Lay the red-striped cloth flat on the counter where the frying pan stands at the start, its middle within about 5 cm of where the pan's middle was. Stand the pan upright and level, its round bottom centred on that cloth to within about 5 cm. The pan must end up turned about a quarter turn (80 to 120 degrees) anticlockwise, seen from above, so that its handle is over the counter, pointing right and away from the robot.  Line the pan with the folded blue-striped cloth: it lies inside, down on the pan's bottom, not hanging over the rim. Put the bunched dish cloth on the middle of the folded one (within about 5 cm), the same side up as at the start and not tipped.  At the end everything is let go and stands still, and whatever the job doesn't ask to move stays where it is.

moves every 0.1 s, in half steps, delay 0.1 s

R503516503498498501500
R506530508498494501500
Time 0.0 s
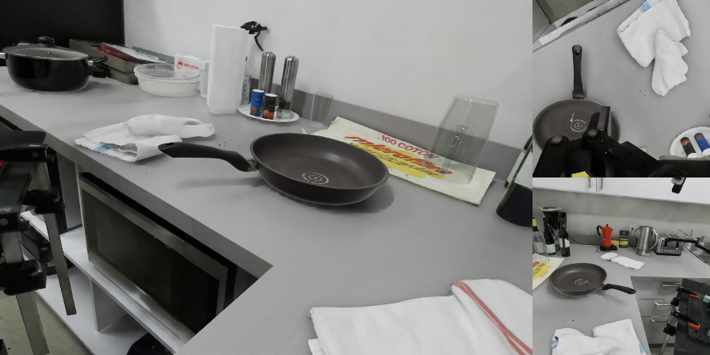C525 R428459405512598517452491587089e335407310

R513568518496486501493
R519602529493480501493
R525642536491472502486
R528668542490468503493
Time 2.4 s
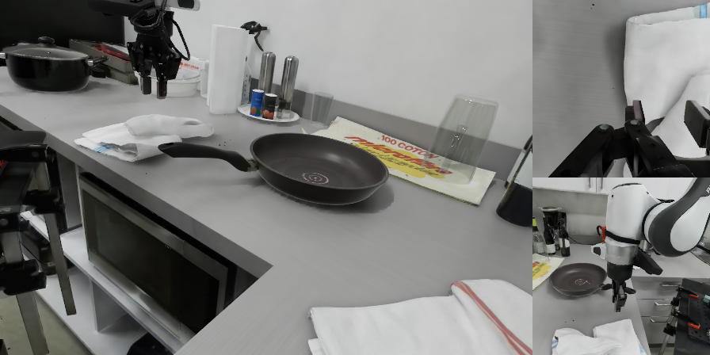C525 R443545428499600500413499549041e399399357

hold
hold
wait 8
R505516496
R509536495
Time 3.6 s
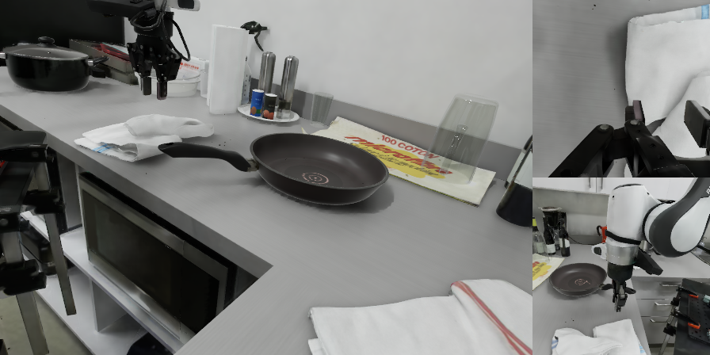C525 R444545427500600500412500548041e400399357

R519576492
R525612489
R523628494
R518632500498506504500
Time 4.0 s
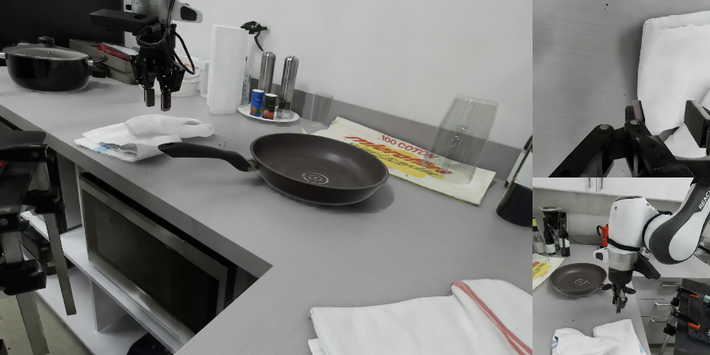C525 R447553424501600501412501547041e404402360

R513616510498506504500
R511600517498506501500
R510584521
R507572520
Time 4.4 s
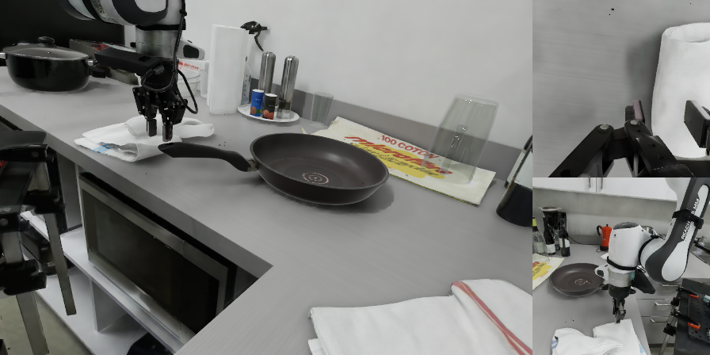C525 R448568422500600500412500547041e414410367

R504552517
R504534515
R505522512498506501460
R506516510498506501460
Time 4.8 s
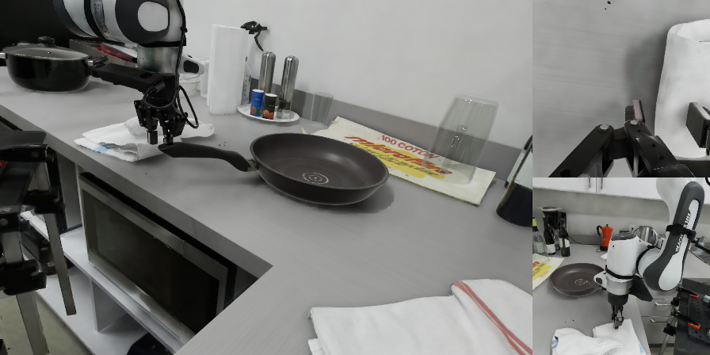C525 R448574423500600500412500547040e417414372

R505514509498506501462
R502516509498506501472
R500516506498504501480
R497514503498502501489
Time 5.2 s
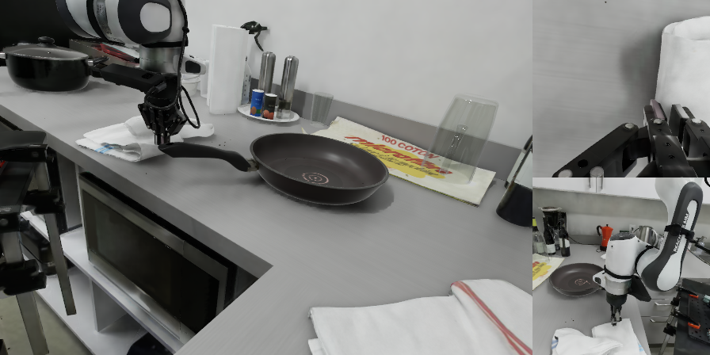C525 R449575424500600501413500549009e418415372

R497510503498500501491
R497508500498500501491
R497506500498500501491
R497506500
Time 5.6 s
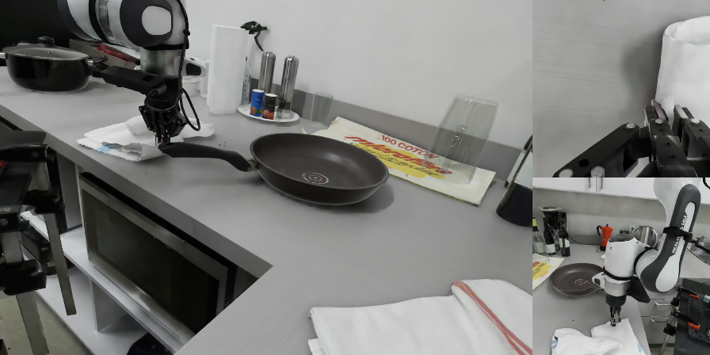C525 R449575425500600501413500549009e418415372

R496504498
R496502498
R496502498
R496502498
R496502498
R496502498
R496502498
R496502498
R496502498
R496502498
R496502498
R496502498
R496502498
R496502498
R496502498
R496502498
R502480499497492500491
R507458499497486500491
R517426501498476501491
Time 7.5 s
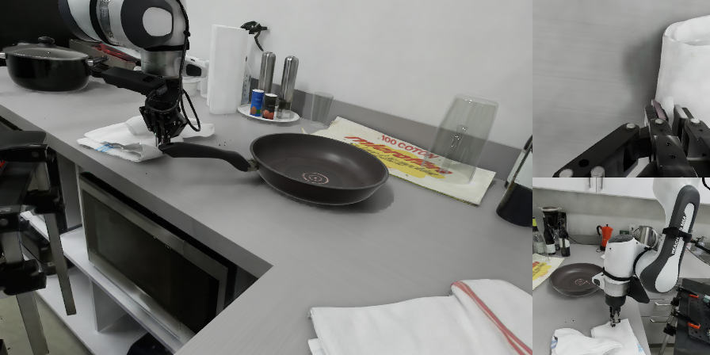C525 R449576425500600500413500549009e418415372

R524394501498468501491
R533368496500464500491
R538352489499462498491
R553362495499462498491
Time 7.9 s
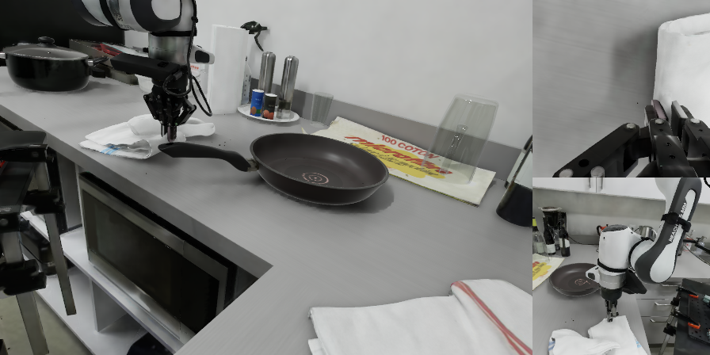C525 R454565428499600500406499535009e417411367

R565376503499460498491
R591412518500460500491
R611442532500462503491
R626466538501464504491
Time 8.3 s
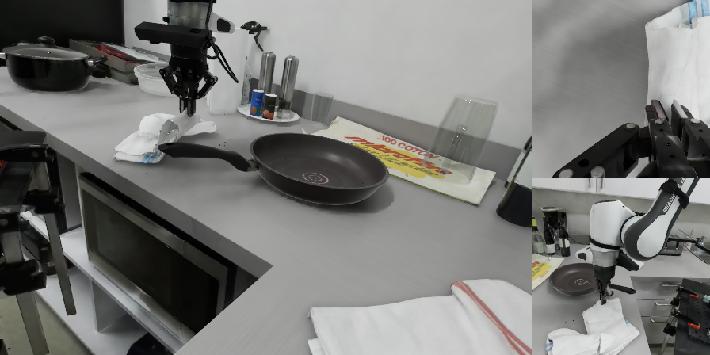C525 R464553430502600499402502520009e415407361

R635482543501464504491
R637494536502472506491
R638498525502480506491
R634496505501494504491
